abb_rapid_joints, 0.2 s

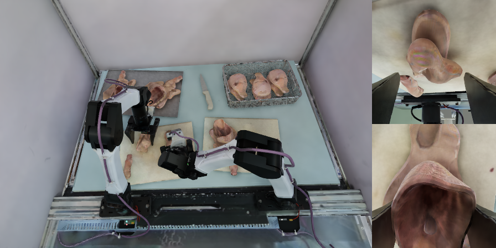R joints 76 116 65 -2 45 45, 213 101 28, 79 24 -56, 26 -96 -4, 76. L joints -10 117 80 -66 -1 -1, 280 254 36, -20 4 -98, -16 -99 -1, 83. Camera -200 16 931, 53 4 -85, -2 -100 -6
T_ROB_R: MoveAbsJ [75.7,116.3,64.9,-1.8,44.6,45.3], vmax, fine, tool0;
T_ROB_R: g_MoveTo 76.2;
T_ROB_L: MoveAbsJ [-10.2,116.8,80.1,-66.3,-0.9,-1.1], vmax, fine, tool0;
T_ROB_L: g_MoveTo 83.2;

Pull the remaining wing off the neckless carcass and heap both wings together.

T_ROB_R: MoveAbsJ [75.6,117.1,64.2,-4.2,42.3,45.6], vmax, fine, tool0;
T_ROB_R: g_MoveTo 53.7;
T_ROB_L: MoveAbsJ [-10.1,117.0,80.4,-66.2,-0.4,-0.7], vmax, fine, tool0;
T_ROB_L: g_MoveTo 83.4;
